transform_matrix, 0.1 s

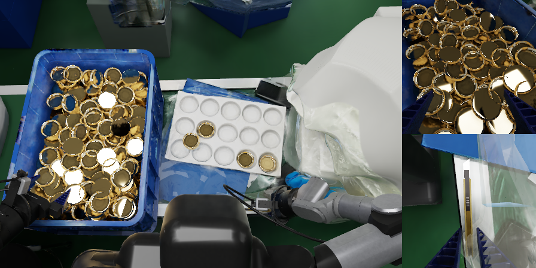R 226 -264 13, 1 34 -94, 100 -4 0, 24. L 243 415 342, 74 -31 -60, -39 -92 0, 103. Camera 26 -22 1304, 36 1 -93, 1 -100 -1
right matrix: 0.038 0.999 0.012 0.226 0.941 -0.040 0.336 -0.264 0.336 -0.002 -0.942 0.013; gripper: 0.024
left matrix: 0.551 -0.389 0.739 0.243 -0.229 -0.921 -0.315 0.415 0.803 0.004 -0.596 0.342; gripper: 0.103

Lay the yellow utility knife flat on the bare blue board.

right matrix: 0.036 0.999 0.013 0.226 0.941 -0.038 0.336 -0.264 0.336 0.000 -0.942 0.013; gripper: 0.000
